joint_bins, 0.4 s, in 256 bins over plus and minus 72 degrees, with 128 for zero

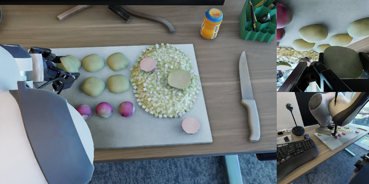R joints 29 49 -11 -93 -68 136 131, 724 126 86, 50 -58 -64, 79 61 6, 64. Camera 152 -2 861, 54 -7 -84, -3 -100 6

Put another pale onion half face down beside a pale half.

134 138 125 133 124 121 134 68
